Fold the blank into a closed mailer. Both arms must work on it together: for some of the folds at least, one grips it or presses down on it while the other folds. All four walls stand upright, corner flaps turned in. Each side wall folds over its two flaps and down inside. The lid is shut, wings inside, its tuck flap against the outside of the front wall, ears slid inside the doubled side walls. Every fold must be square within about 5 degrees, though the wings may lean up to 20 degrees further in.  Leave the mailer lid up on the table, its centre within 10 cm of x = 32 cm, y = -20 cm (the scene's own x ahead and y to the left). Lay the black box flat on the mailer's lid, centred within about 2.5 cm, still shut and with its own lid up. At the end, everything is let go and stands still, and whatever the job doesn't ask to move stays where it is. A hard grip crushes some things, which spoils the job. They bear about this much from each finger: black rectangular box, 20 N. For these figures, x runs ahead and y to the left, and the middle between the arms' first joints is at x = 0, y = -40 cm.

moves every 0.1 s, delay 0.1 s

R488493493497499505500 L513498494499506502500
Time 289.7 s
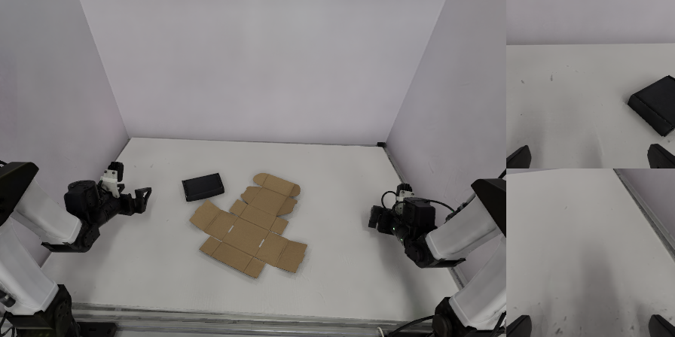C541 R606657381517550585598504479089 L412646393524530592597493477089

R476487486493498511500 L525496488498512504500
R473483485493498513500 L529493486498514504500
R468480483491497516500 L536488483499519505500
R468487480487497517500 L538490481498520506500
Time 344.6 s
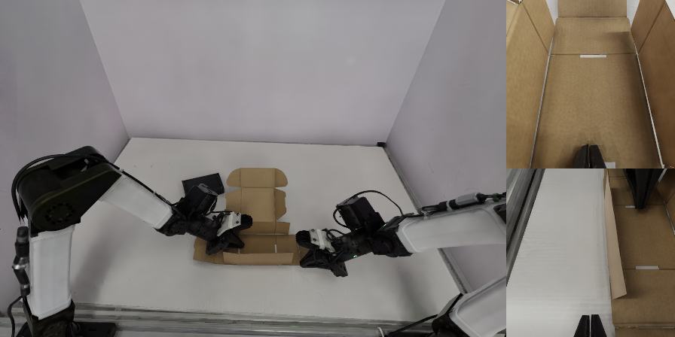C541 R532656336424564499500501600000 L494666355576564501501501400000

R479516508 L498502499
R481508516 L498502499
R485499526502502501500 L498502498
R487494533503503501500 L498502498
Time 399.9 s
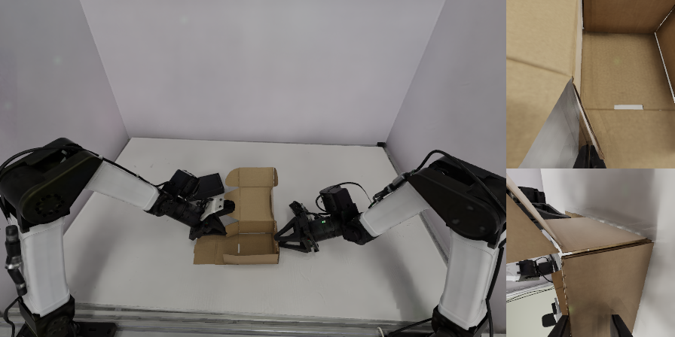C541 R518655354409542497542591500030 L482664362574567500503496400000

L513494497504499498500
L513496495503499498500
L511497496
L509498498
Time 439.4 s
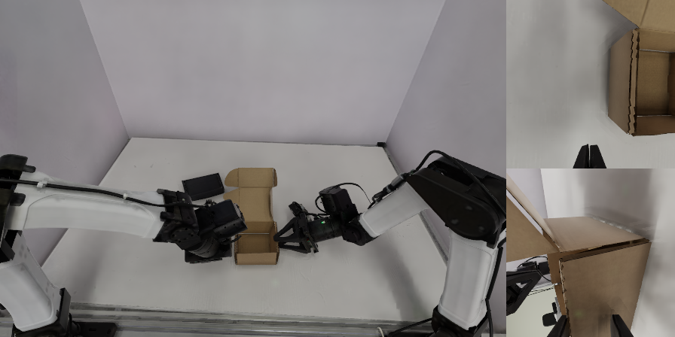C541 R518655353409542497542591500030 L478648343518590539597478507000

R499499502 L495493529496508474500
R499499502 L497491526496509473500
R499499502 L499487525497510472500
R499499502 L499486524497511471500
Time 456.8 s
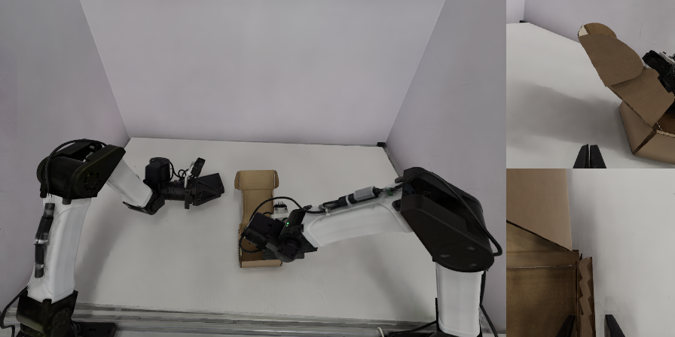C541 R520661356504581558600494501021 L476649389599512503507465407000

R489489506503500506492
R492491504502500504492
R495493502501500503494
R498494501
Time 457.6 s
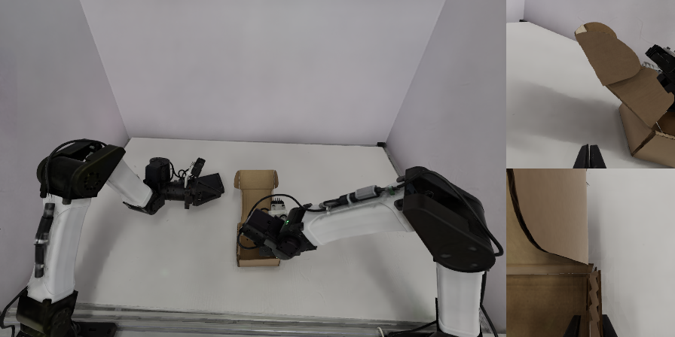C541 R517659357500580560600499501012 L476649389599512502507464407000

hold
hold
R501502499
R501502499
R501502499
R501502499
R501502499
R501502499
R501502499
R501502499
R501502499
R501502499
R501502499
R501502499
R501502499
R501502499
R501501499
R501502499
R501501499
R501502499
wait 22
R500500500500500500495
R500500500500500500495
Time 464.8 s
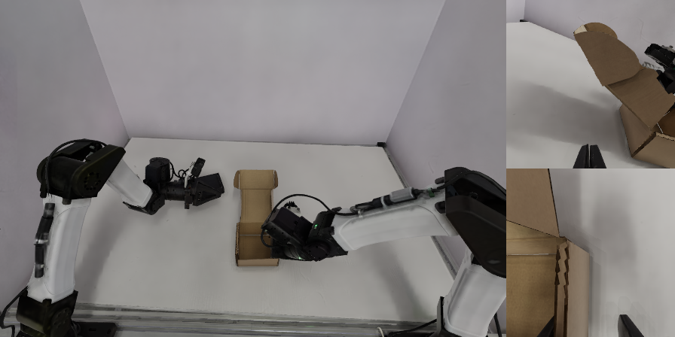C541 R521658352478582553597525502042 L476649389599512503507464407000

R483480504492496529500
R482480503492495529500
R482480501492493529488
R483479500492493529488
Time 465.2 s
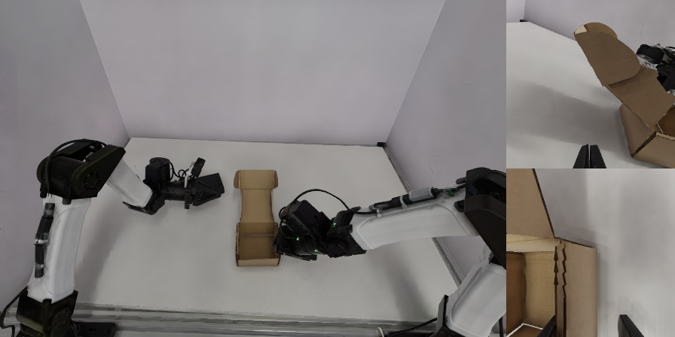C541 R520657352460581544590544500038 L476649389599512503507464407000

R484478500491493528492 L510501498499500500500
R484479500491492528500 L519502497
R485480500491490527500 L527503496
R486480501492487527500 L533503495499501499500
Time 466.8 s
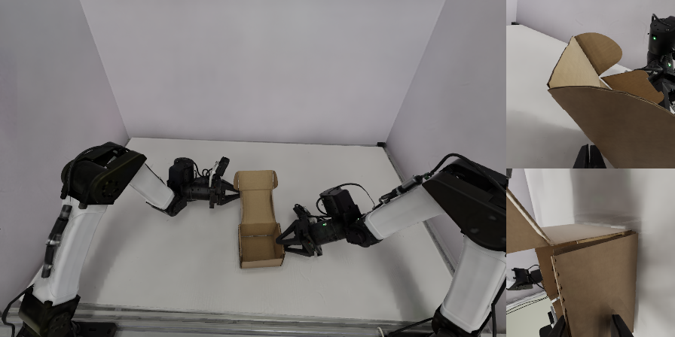C541 R520656351413549501548587494030 L494648389599511503507464407000

R493492501504495507500 L504509498
R493494502504496506500 L503508498
R494496503504496506500 L503504497
R494499503504496505500 L502500498
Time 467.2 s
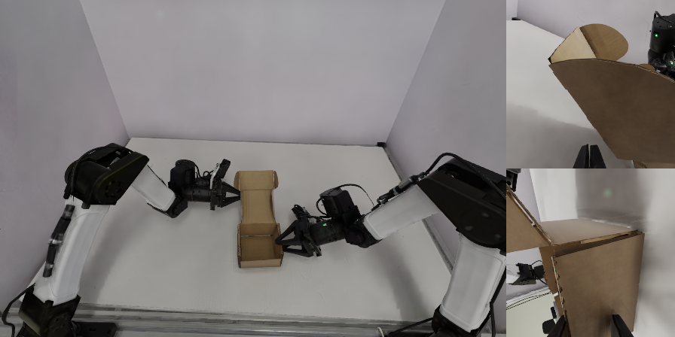C541 R519656351411546499546588495030 L495650389599512503507462408000

R495499502503497505500
R496499502503497503500
R497499502502498502500
R498499502502498502500
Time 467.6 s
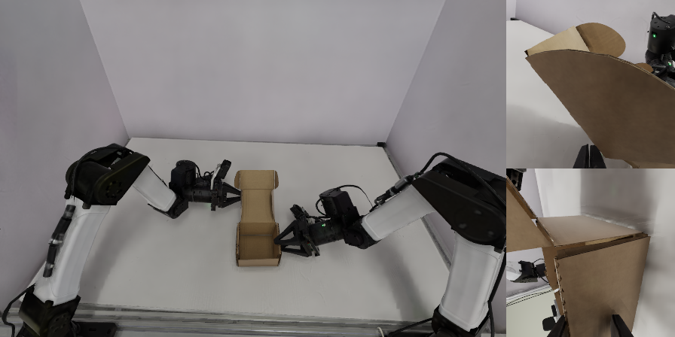C541 R518656351410544499544590497030 L495650389599511503507463407000

R498499502502498502500
R498499502502498502500
R498499502
R499499502
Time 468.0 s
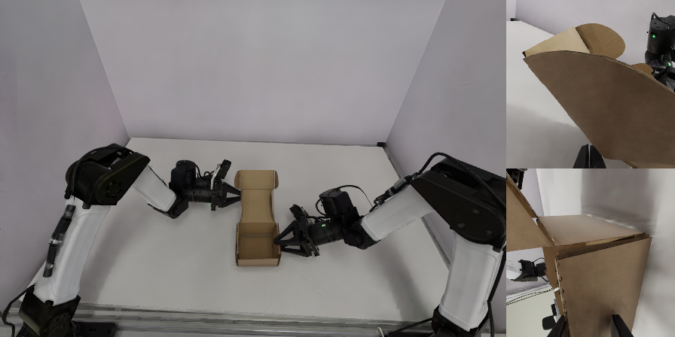C541 R518656351410543498543590498030 L495650389599511503507463407000

R499499502
R499499502
hold
hold
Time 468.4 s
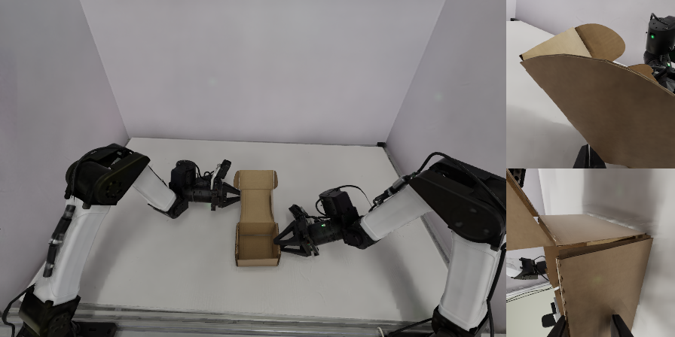C541 R518656351410543497543590500030 L495650389599511503507463407000

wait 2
R500500501 L485500500
L470500500
R500501501 L465500498
L454498498
L452491498503502499500
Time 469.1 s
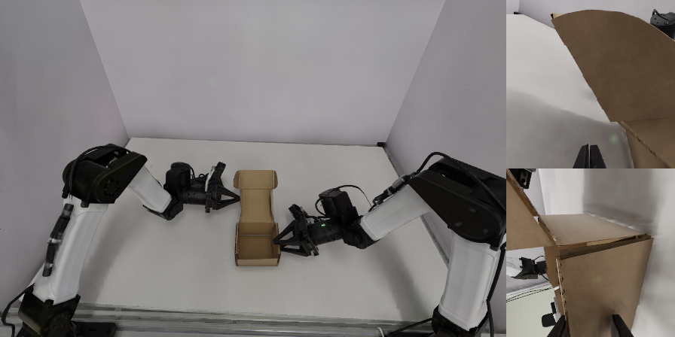C541 R517656351410543497543590500030 L488654389599513504509459409000

L459485495505503499500
L472482491499502502500
L485483486490500506500
L493487481483498510500
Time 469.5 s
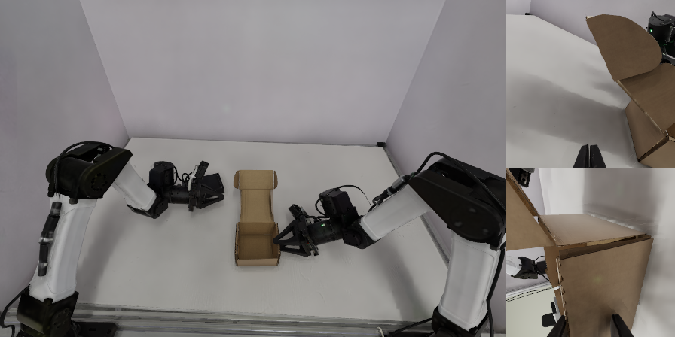C541 R517656351410543497543590500030 L478652389599514505511458410000

L494491481478496512500
L493498482476494514500
L493503481473493515500
L494506479472493516500
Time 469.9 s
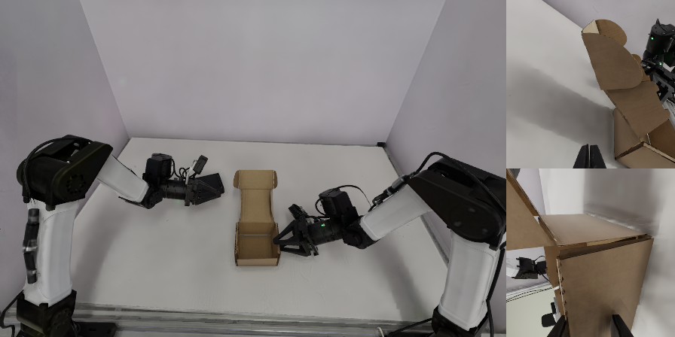C541 R517656351410542497542591500030 L476647387597525507520445419000

L493505478471493516500
L493503478471492516500
L493500480472492516500
L494496483473492515500
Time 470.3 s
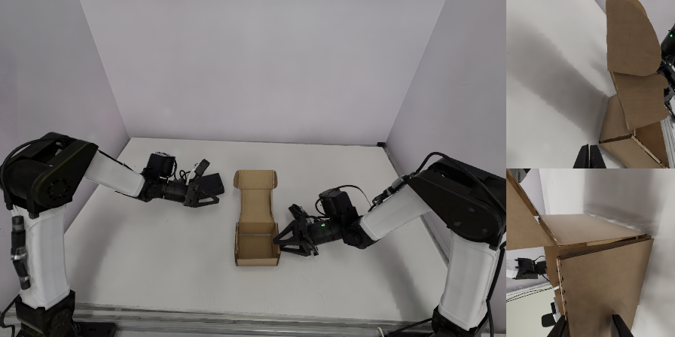C541 R517656351409542497542591500030 L475650381591541505535430438000

L495493484474492515500
L494492483474492515500
L493492481473492515500
L493491480473492515500
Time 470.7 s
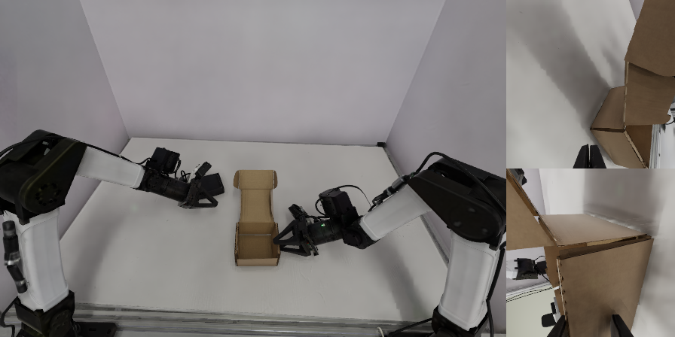C541 R517656351409542497542591500030 L474649379584554501549424458000

L492491480473492515500
L492491479473492514500
L492490478473492514500
L492490477473492514500
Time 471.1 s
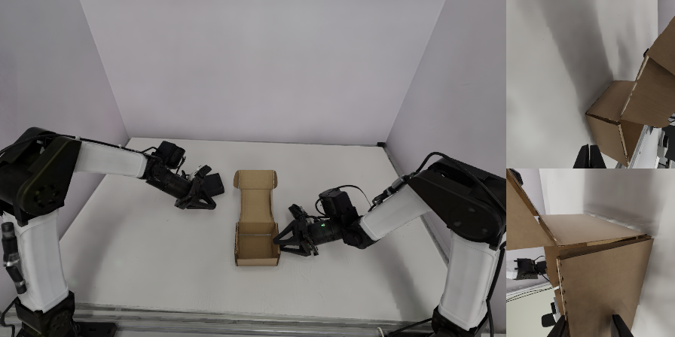C541 R517656351409542497542591500030 L473648376577564494562424480000

L492491477472492515500
L497494469483491517500
L502499461494489519500
L505502452503489521500
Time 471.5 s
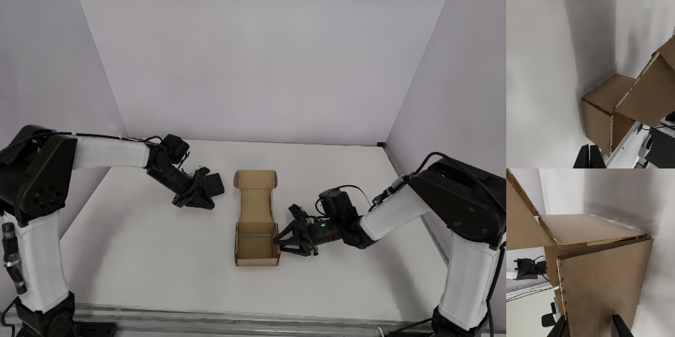C541 R517656351409542497542591500030 L473647371567573488573432497000

L506496454510488521500
L506492467516486520500
L504496474517484520500
L501501474517483521500
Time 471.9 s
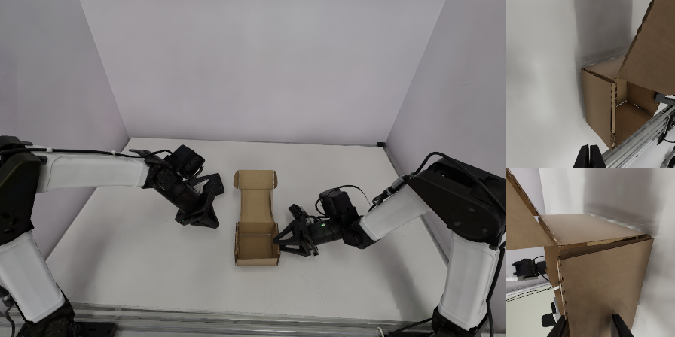C541 R517656351409542497542591500030 L479645355552585501585448493000

L499503473517483521500
L498502474518483521500
L496500474518482521500
L498502480516484522500
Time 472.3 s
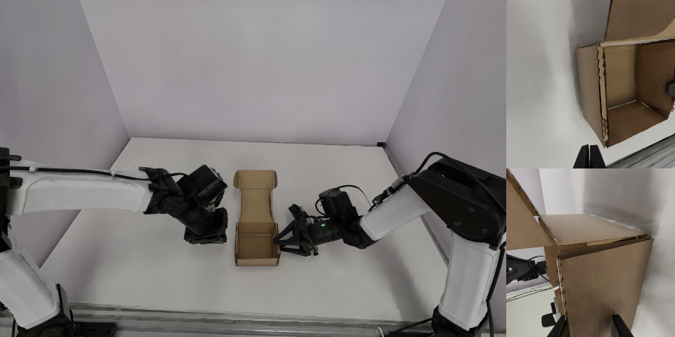C541 R517656351409542497542591500030 L484646343536591519593465493000

L503502486514487522500
L510503493512489522500
L510508492510491523500
L505509491509492524500
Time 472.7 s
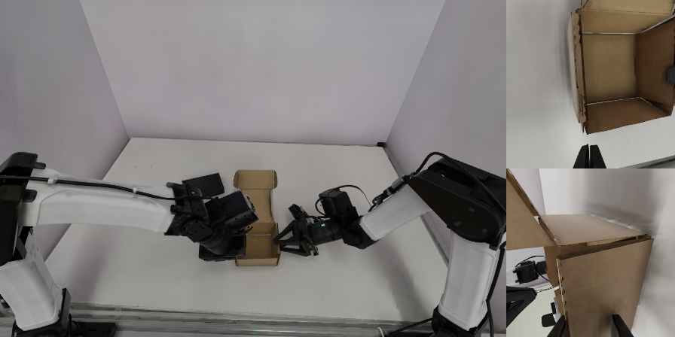C541 R517656351409542497542591500030 L493647337519593532598481497000

L502507490509494522500
L497504492508495520500
L489506498506495516500
L484508502505496512500
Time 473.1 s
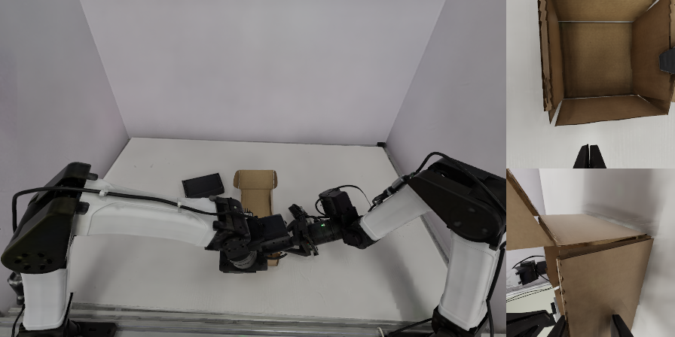C541 R517656351409542497542591500030 L499650333506593537600494498000

L483510504504497509500
L485507504503498508500
L486510504503498508500
L486512504503498507500
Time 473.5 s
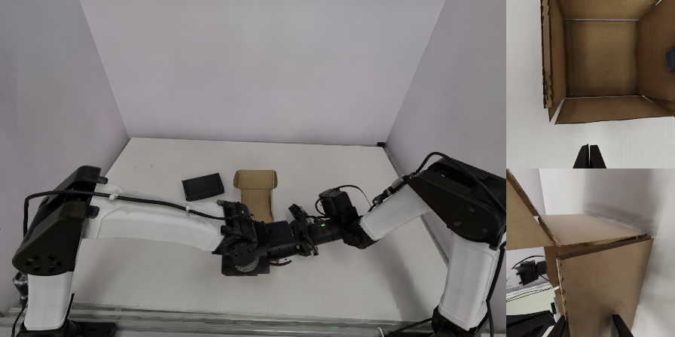C541 R517656351409542497542591500030 L498651333503593538600496500000

L487513503503499507500
L488513504503499506500
L487513503503499507500
L486512503502499507500
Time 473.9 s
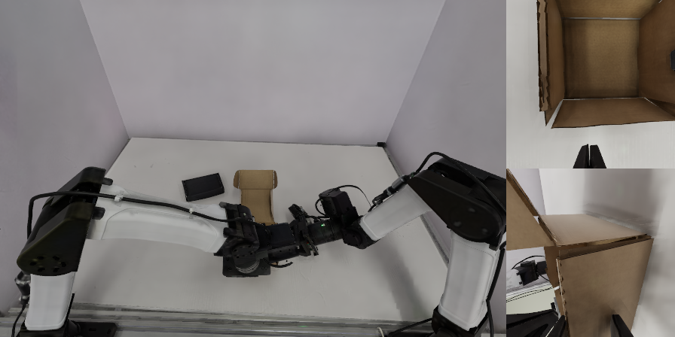C541 R517656351409542497542591500030 L499653333503592538600496500000

L485510503502499507500
L485508503502499507500
L485507503502499507500
L485508502502499507500
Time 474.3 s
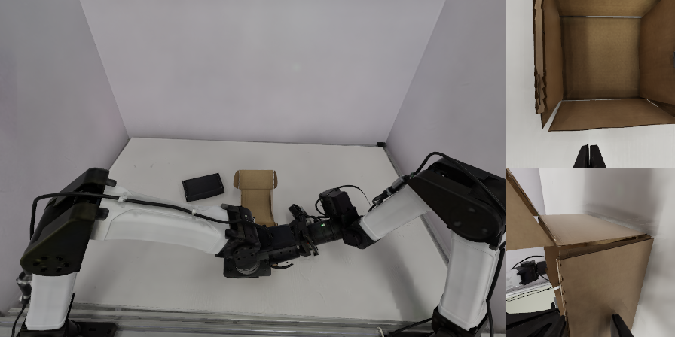C541 R517656351409542497542591500030 L499653333503592538600497500000

L486507502502499506500
L488505501501500505500
L492502501501500504500
L496499501
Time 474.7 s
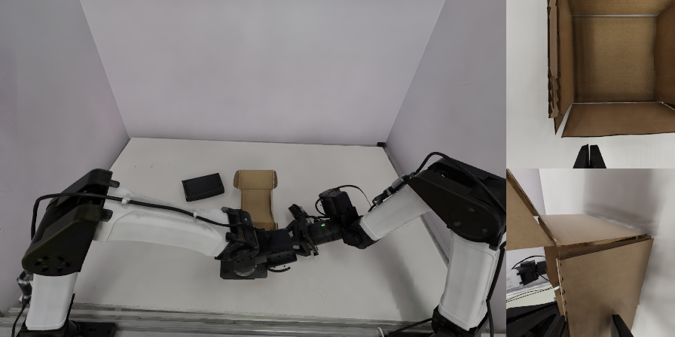C541 R517656351409542497542591500030 L496655333498592540600502501000

hold
hold
hold
L502499500
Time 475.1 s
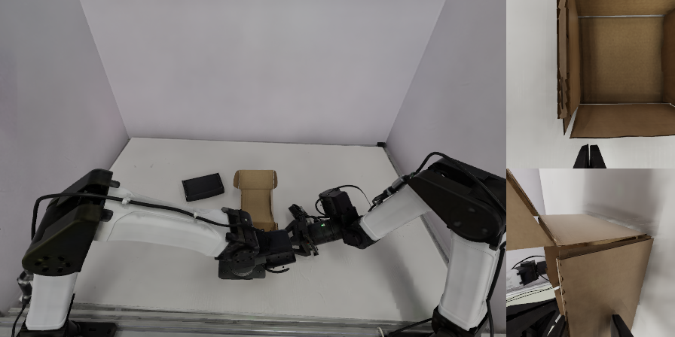C541 R517656351409542497542591500030 L495655334497592540600503501000

L502499500
L503499500
L502499500
L502499500
L502499500
L502499500
L502499500
L502499500
L502499500
L502499500
L502499500
L502499500
L502499503
L501499506
L500500507
L500501509
L499501512
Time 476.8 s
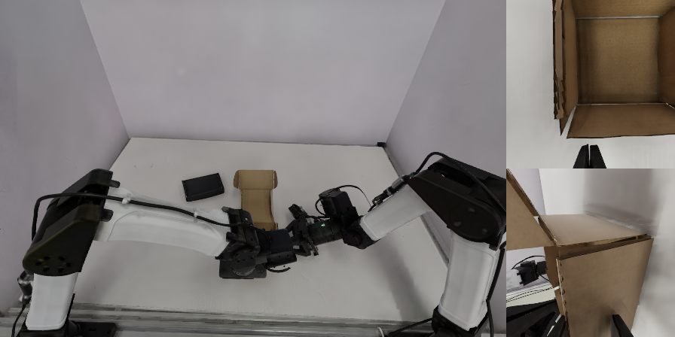C541 R517656351409542497542591500030 L495655334497591540600503500000

L500501514
L500501514
L502501511
L502500508
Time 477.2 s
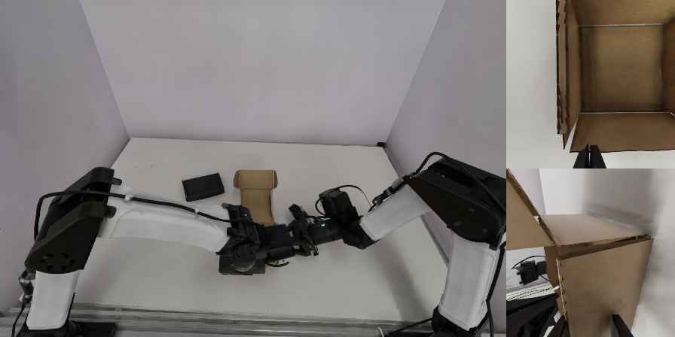C541 R517656351409542497542591500030 L495655337496591540600504500000

L502500506
L502500506
L502500506
L502500506
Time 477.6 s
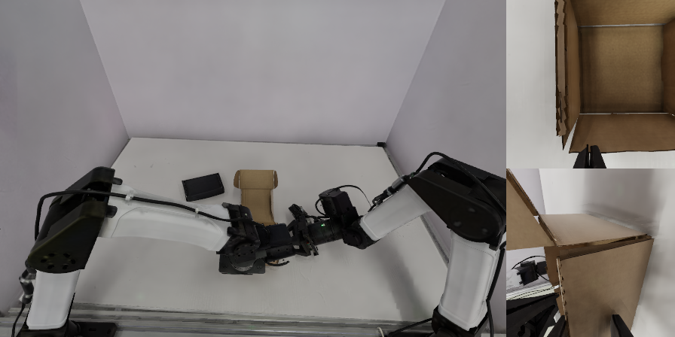C541 R517656351409542497542591500030 L495655337496591540600504500000

L502500505
L501500502
hold
hold
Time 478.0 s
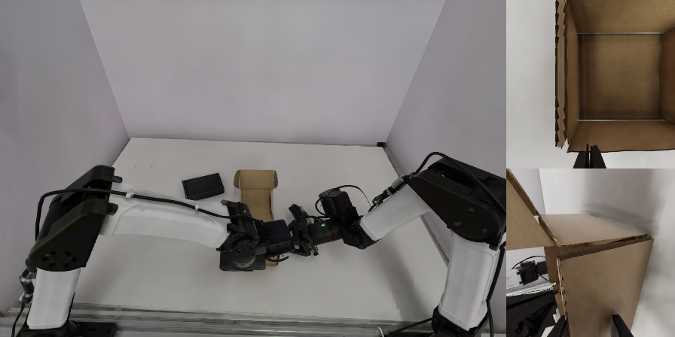C541 R517656351409542497542591500030 L495655339497591541600503501000

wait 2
L496493494
L492486490
L480481494500500493500
L468476498500500486500
L459471503500499479500
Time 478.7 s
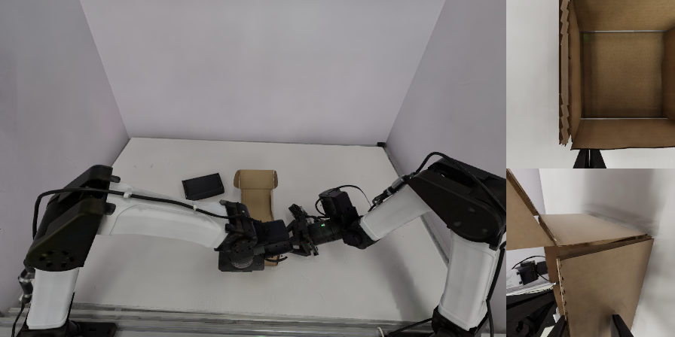C541 R517656351409542497542591500030 L490655337499592539600501501000

L464467510501499474500
R500500500500500500512 L478476520497502472500
R500500500500500500512 L487487524491506474500
R499497501503503495508 L494495526487510475500
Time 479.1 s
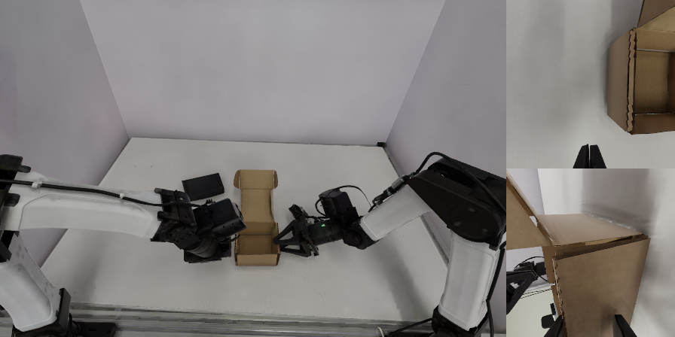C541 R518657351410544498544590498042 L478647343519591537597478504000

R497491503506506491500 L496497525485513475500
R496489503508509487500 L497495519484516474500
R496486505510511484500 L498492517485517473500
R496484507511511484500 L498490516485518472500
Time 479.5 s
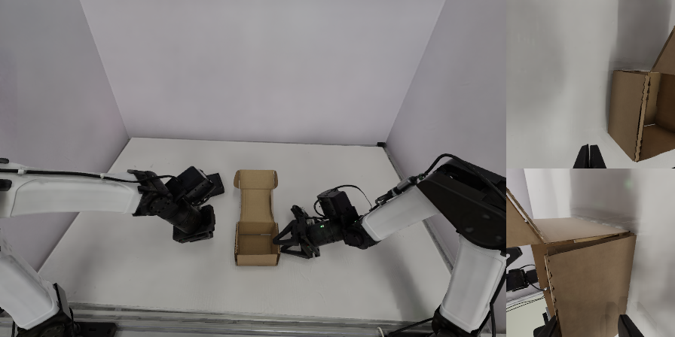C541 R518657351416554506554584498042 L473647354539590521591459506000

R495482509512511484500 L498491514485518472500
R494479511512511484500 L498494513484519473500
R493477512513512485500 L499494514483519473500
R493477513514510485500 L506490512495519475500
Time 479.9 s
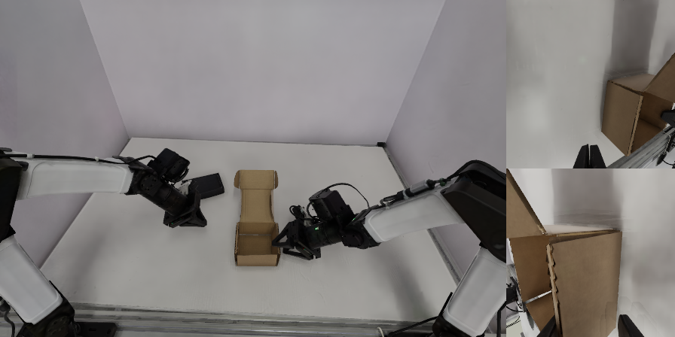C541 R519657350430570517571571498042 L468648363559581503581441507000

R493478514515509485500 L511488507507518477500
R493479516515507486500 L514490502516518480500
R493479516515507486500 L515493505521517481500
R493480515515506486500 L512496508522515482500
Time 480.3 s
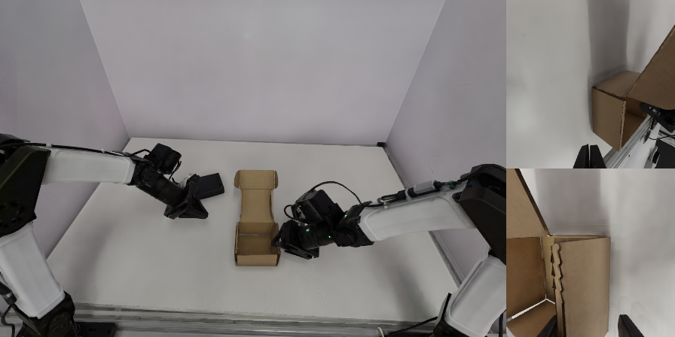C541 R519657351447580528583556499042 L470647367571570499570429491000

R492482514515506485500 L510498512524513483500
R493485513514505484500 L509499513524513483500
R494489512514506483500 L509499513525513483500
R495491512513504482500 L510497513525514483500
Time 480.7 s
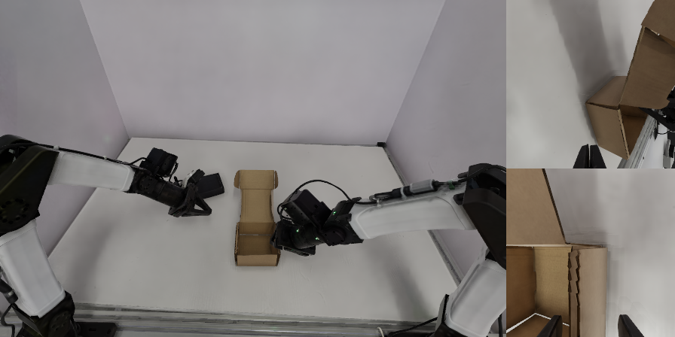C541 R519656353464585538592539500042 L471648372580560506559425469000

R495491512512503481500 L509496512526514483500
R494490512511502481500 L509495512526514483500
R495490512511502480500 L508495511526514483500
R495491510511501479484 L508495511526514483500
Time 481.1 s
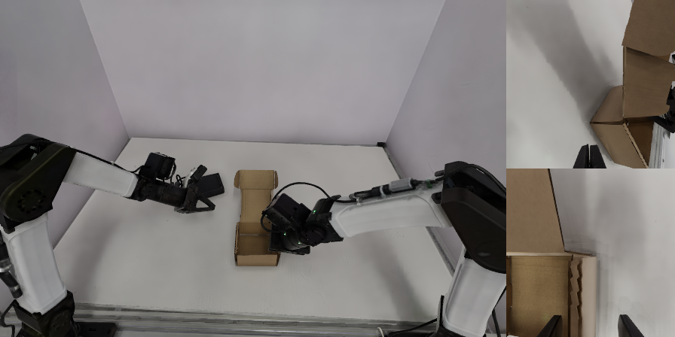C541 R518658355483588545598518500042 L473650378587549510546428448000

R497492509511501478484 L508494510527514483500
R497493509509500485490 L507493508527514483500
R498493509507500492500 L507492508528514483500
R498490508505500497500 L506491508528514483500
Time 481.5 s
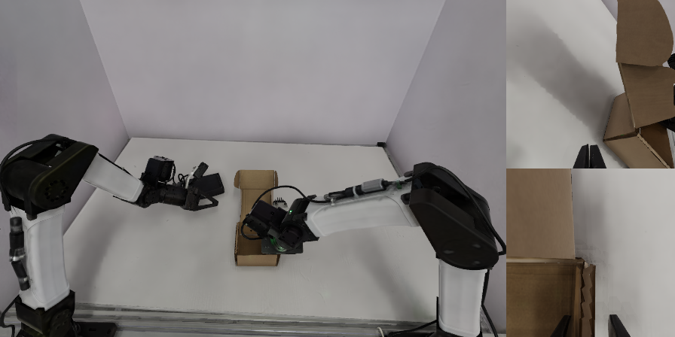C541 R519660356500587549600499501027 L475652383593535510532436430000

R493488507505500501500 L506490509528514483500
R491488506505499502500 L507487510529514483500
R489488506504499502500 L507483513531514482500
R489488507504499503500 L521481508525511486500
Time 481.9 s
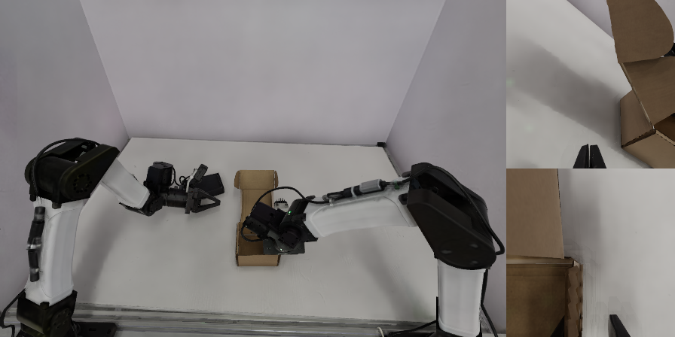C541 R520660356502586550600497501027 L476655387597521507518449416000

R489489507504499503500 L530481502518509490500
R490489506504499503500 L534481497511506494500
R492492505503499502500 L536483494507505495500
R493494503502499502500 L532490495503503497500
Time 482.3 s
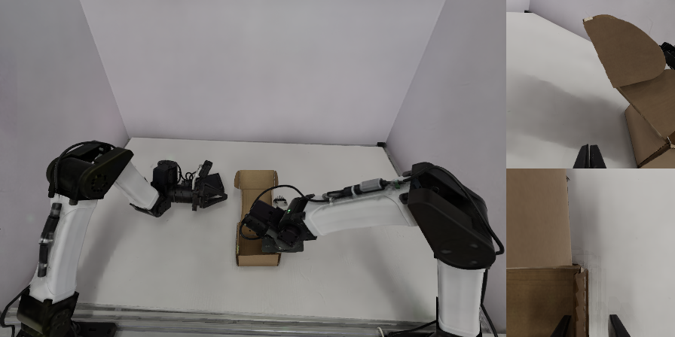C541 R519658357502585552600498501027 L484651389599514504509461409000

R494496502 L525496497
R496498500 L516497498
R498499499500500501481 L515496498
R498500499500500501481 L514495498
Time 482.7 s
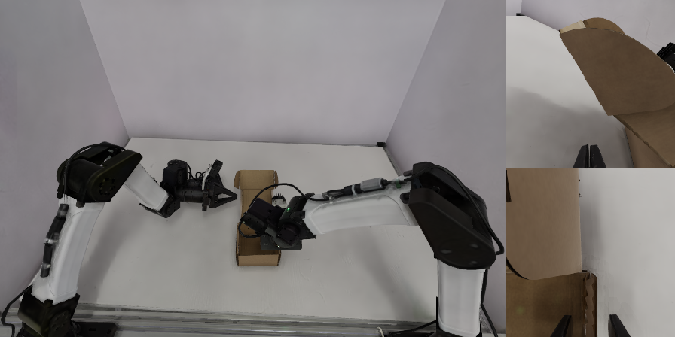C541 R518657358501585553600499501019 L489651389599513504509460409000

R499500499500500501489 L516495498
L516496497
L515496496
L514497496
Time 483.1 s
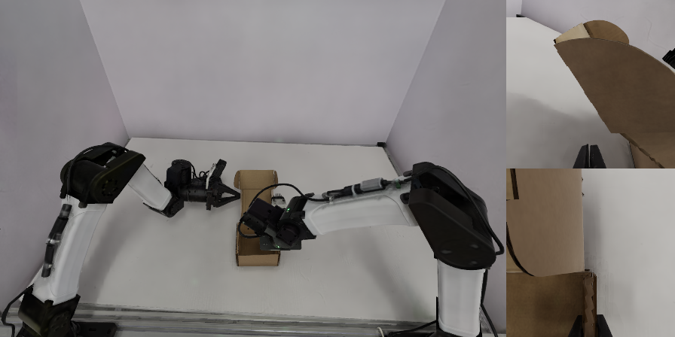C541 R518657358500585553600499501007 L492651390599513504509461408000

L513497496
L511497496
L508497496
L506496496
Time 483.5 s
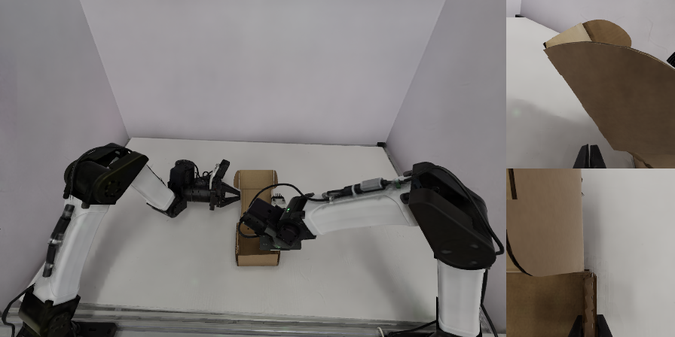C541 R517657358500585553600499501007 L494651390599513504509461408000

L505496496
L505496496
L505496496
L505496496
L504496497
L502497498
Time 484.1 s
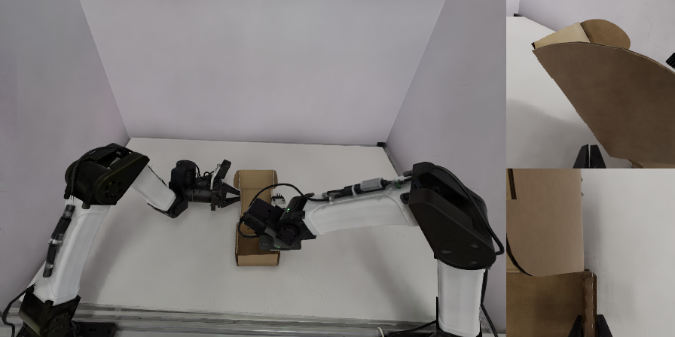C541 R517657358500585553600499501007 L495651389599513503508460409000

L500498500
hold
hold
hold
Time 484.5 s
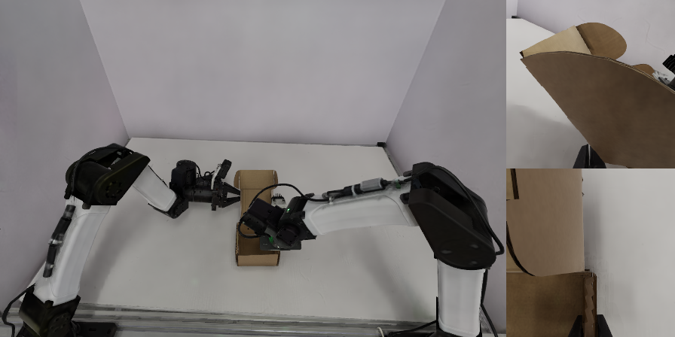C541 R517657358500585553600499501007 L496650389599512503508461408000

hold
R501500499500500499518
R501500499500500499518
R501499499500500500512
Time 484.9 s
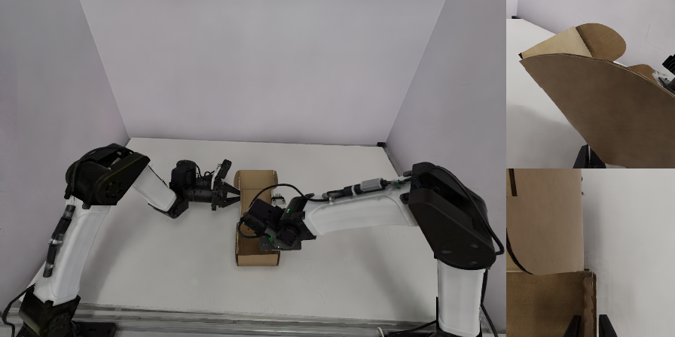C541 R517657358500585553600499501024 L496650389599512503508461408000

hold
hold
R500498501
R499487496
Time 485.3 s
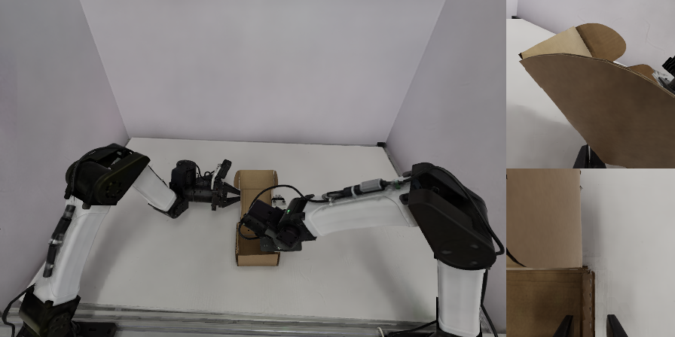C541 R518658357500585553600499502024 L496650389599512503508461408000

R499475491
R499468488498500504500
R497464489496500509500
R495472492493499515500
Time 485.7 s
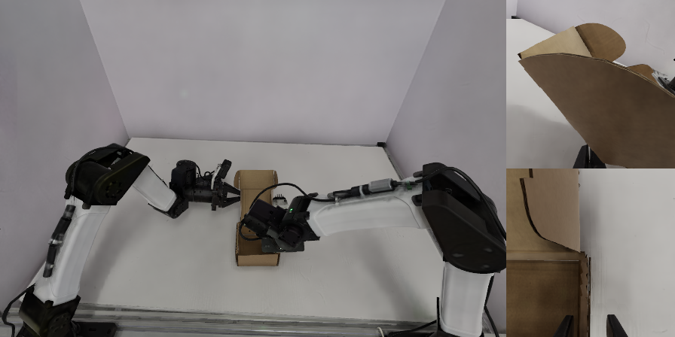C541 R518652354498585552600501502024 L496650389599512503507461408000

R494483492489498520500
R494495491487497522500
R495502492485497523500
R489502493486496525476
